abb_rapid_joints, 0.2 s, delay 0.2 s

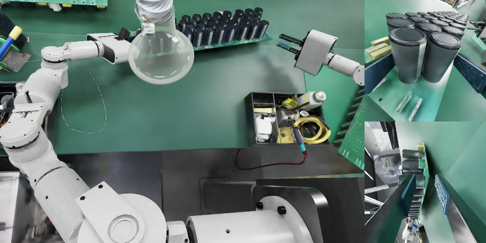R joints -21 72 -29 -68 -51 21 -122, 619 -182 79, 67 61 -42, -38 -20 -90, 28. L joints 38 50 -5 -38 14 -53 -95, 579 370 81, 45 -76 -46, -64 -64 43, 88. Camera 94 369 809, 25 -16 -96, -5 -99 15
T_ROB_R: MoveAbsJ [-21.1,71.9,-29.2,-68.5,-51.3,20.7,-122.1], vmax, fine, tool0;
T_ROB_R: g_MoveTo 27.9;
T_ROB_L: MoveAbsJ [37.7,50.1,-5.4,-38.1,13.6,-52.8,-95.4], vmax, fine, tool0;
T_ROB_L: g_MoveTo 88.5;

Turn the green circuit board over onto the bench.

T_ROB_R: MoveAbsJ [-21.5,71.8,-29.1,-68.5,-51.8,20.7,-121.9], vmax, fine, tool0;
T_ROB_R: g_MoveTo 26.2;
T_ROB_L: MoveAbsJ [34.3,51.0,-2.5,-34.7,13.7,-56.6,-101.9], vmax, fine, tool0;
T_ROB_L: g_MoveTo 77.7;
